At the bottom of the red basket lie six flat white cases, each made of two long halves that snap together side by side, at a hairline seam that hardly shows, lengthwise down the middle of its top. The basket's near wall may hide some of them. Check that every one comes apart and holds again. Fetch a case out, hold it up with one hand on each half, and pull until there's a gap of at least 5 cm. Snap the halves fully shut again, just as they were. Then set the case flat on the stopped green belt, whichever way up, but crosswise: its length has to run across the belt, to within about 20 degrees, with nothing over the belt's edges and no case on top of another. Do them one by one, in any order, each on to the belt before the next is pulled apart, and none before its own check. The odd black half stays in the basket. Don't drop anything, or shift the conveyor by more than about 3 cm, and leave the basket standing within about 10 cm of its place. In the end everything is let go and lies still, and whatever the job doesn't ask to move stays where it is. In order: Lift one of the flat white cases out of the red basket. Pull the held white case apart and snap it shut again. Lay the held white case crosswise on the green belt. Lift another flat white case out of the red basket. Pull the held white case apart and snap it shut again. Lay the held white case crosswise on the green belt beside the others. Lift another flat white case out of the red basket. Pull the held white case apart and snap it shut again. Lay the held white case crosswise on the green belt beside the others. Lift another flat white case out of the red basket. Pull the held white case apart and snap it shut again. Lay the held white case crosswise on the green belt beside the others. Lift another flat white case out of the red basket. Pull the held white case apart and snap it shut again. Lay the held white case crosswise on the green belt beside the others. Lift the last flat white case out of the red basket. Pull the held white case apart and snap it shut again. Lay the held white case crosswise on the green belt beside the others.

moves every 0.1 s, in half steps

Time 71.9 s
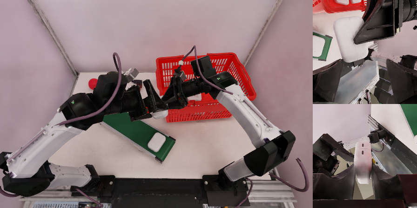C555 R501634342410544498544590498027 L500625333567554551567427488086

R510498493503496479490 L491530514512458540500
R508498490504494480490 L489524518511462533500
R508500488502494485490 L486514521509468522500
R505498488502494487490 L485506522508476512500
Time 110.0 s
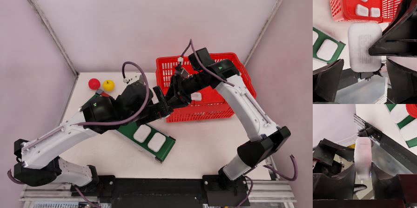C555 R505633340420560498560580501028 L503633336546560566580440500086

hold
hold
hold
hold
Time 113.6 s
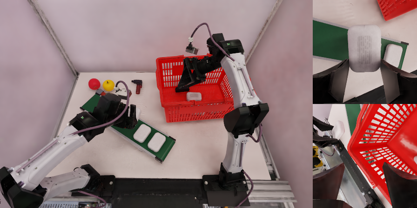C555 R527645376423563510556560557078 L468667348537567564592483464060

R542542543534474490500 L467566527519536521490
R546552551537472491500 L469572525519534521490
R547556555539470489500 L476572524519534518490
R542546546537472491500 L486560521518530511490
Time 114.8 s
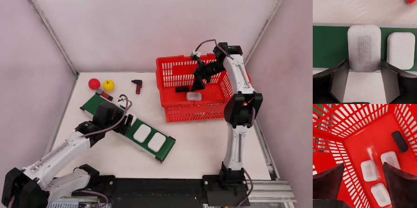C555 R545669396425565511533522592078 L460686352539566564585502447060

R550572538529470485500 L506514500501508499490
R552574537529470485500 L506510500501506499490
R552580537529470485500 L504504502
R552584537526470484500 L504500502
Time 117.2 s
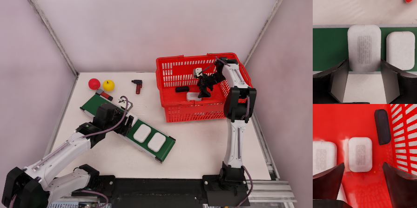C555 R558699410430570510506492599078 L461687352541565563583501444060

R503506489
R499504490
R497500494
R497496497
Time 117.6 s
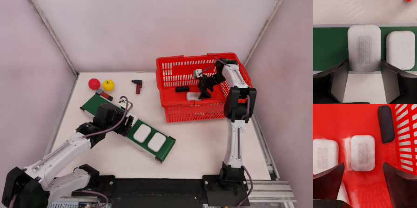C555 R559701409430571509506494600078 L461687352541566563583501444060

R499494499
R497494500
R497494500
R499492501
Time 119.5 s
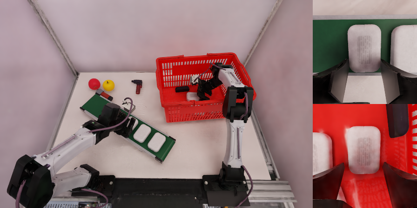C555 R561711408439579508506495600078 L460695352537574556583500444060

R495500507 L503504500
R495500507 L503504500
R494498505 L503504500
R494498505 L503504500
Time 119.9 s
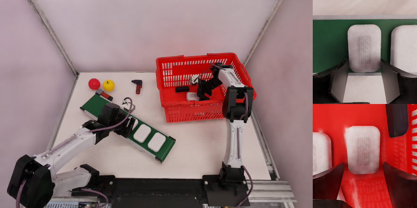C555 R561711409440579508506494600078 L460695352538574556583499444060

R494498505 L503504500
R497498503 L503504500
R499498501500502500460 L503502500500502500516
R501498501500502500460 L503502500500502500516
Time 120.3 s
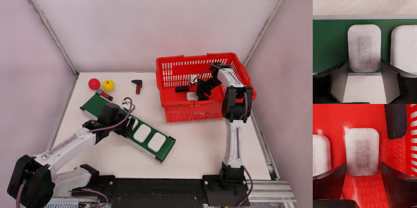C555 R560712409440580509506494600068 L460695352538574556583499444060

R501498501500502500460 L503504500500502500515
R501498501500500500460
R501498501500500500460
R501498501500500500460
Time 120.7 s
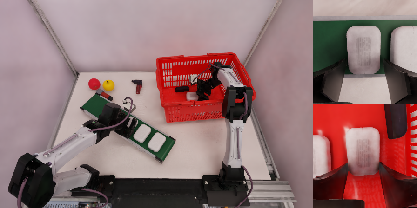C555 R560712409440580509507494600060 L461696352539574555583499444074

hold
R501484501 L497486497
R500472503 L497472497
R500448506 L497450497
R498428510 L497428497
R492406500500504503490 L503404497493498495500
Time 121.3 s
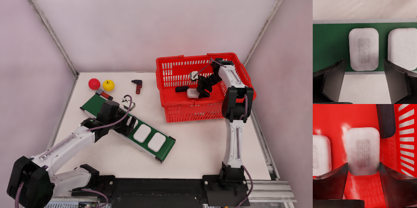C555 R560703412441580512507490599060 L461690353539573556582499443074

R485402484493508504490 L506394492485496489500
R468400456485518508490 L509394486471494480500
R453376445485528508490 L512402478459492475500
R438360434487538509490 L516418472448492469500
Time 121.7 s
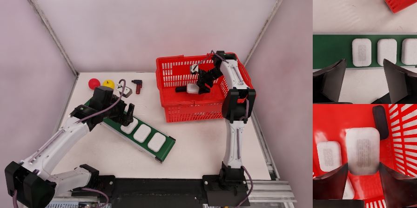C555 R557689408441580514515495599060 L463670356546570554583489445074

R429350430487546512490 L522428464441494467500
R427364428484554515490 L523432460441494464490
R428382435482558516490 L528428459440496463490
R432402440482560516490 L530424459441496462481
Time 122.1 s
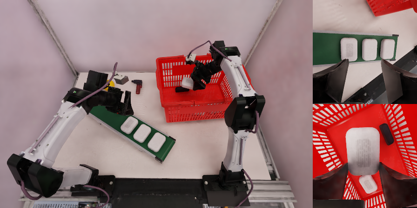C555 R545667396441578522536501593060 L467657355556571541580465452063

R432410443482562516490 L535420461440496460487
R431414444484562518490 L536420459438496461480
R431412447485562519490 L538418458438496461487
R433418447486562521490 L539416460438496461491
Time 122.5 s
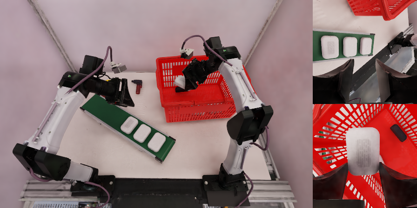C555 R534653384443576531559511580060 L472644355568567528572442462042

R433424447486564521490 L542416460435496461500
R439436450486560521490 L543420461438498464500
R443442455489558521490 L544424463441498467500
R453454469492550518490 L539438465448498472500
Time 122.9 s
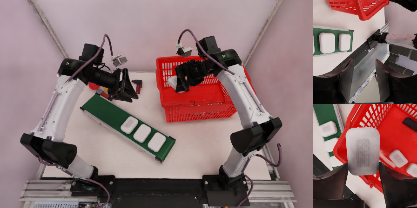C555 R525644374446575537573521565060 L477634354578561517563427475041

R456460472492548518490 L541444465450500475500
R452460471495548518490 L548448467452500476500
R455466474496544517490 L547454471457502479500
R452464468498544518490 L551468473463502482500
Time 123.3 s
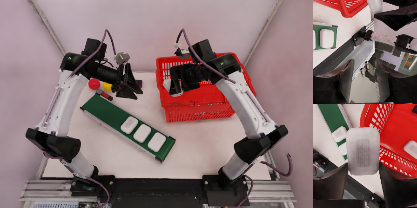C555 R518639363450575543584530546060 L483626352584553509554417489041

R454460466499546520490 L551478476470502487500
R456464472498546518490 L545486481475502490500
R452466468499546520490 L535490488482502492500
R452470468497548521490 L520496493485500495500
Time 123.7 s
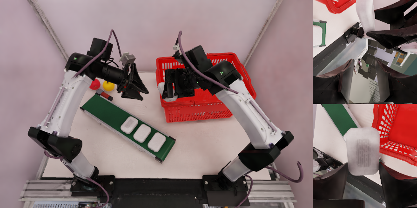C555 R510634353452573548588537531060 L489624350586551505551414495041

R458474468499546520490 L510498496486500496500
R462478473499544520490 L509502495487502498500
R471482483499540517490 L507502493489502497500
R476488492501536513490 L507502493489502497500
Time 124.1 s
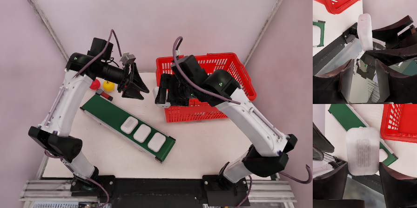C555 R505632345454572552588544518060 L489624351586550505550414497041

R479490497501532510490 L507502493490502498500
R484492503502526509490 L506504495493502498500
R488492505504522507490 L504504496
R490490507504520507490 L500504497
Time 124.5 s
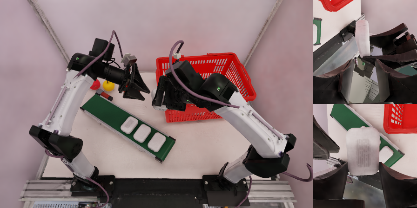C555 R502631342457571555588547508060 L490624350587549502549413500041

R488490505505518506490
R489492502505516506490
R487490504505516506490
R488490505505514506490
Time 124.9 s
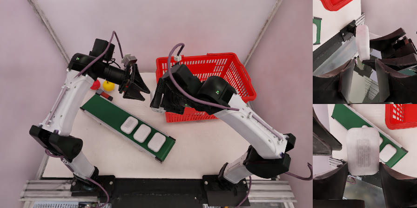C555 R500631339458571556587549503060 L490624350587549501549413500041

R492492510507512505490
R495492515508510503490
R498492518508508503490
R496492520507508502490
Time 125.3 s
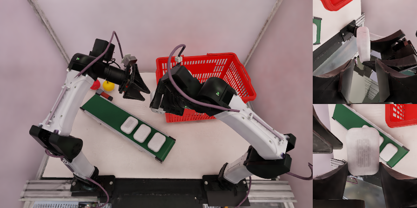C555 R500631339459571557587550501060 L490624350587549501549413501041

R495494518507506502490
R493494519508506500490
R493494517507506502490
R492494515507504502490
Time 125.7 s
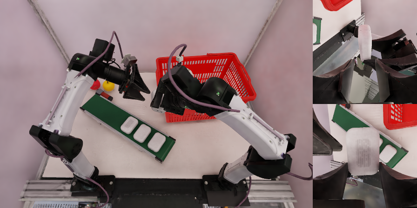C555 R501630340460570559587549500060 L490624350587549501549413501041

R489496512
R490498507
R491502502
R493504501
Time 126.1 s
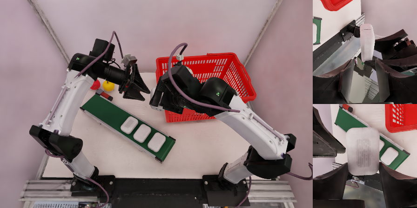C555 R500629341460568561586551500060 L490624350587549501549413501041

R496506501
R497508500
R500506500
hold
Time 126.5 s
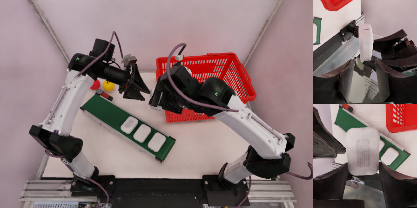C555 R499630341460568561586550500060 L490624350587549501549413500041

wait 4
L511504501501500504500
L523510501501498507500
L532516503502498509500
L539520508501496510500
L536524513498494507500
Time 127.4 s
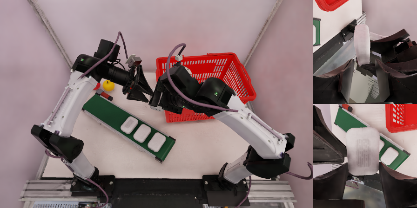C555 R499630341460568561587550500060 L494625348586550500550414497041

L532528517497492506500
L523526520495492507500
L513516518497492506500
L508506515498492504500
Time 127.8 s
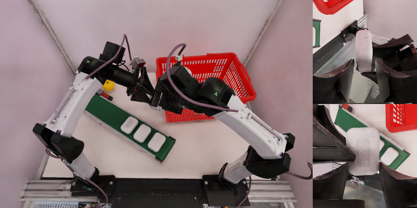C555 R499630341460568561587550500060 L497627349586552500552414498041

L505506514498492504500
L506506513498494504500
L505506512498494504500
L504504510499496501460
